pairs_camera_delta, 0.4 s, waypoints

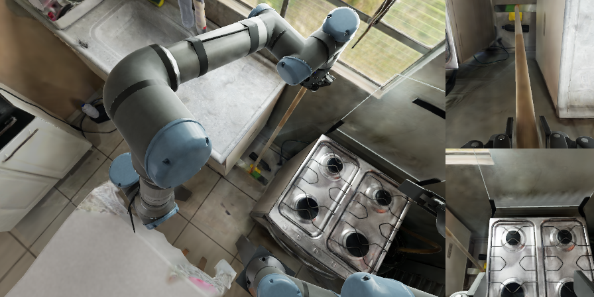R 437 108 469, 30 -13 94, 80 58 -17, 87. L 316 -245 795, 15 12 98, -79 -59 19, 30. Camera 1821, 0 -27 -96

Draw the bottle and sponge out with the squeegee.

L: position x=+16 y=-53 z=+4 rotation rx=+6.3 ry=+5.1 rz=-1.3 grip=-29
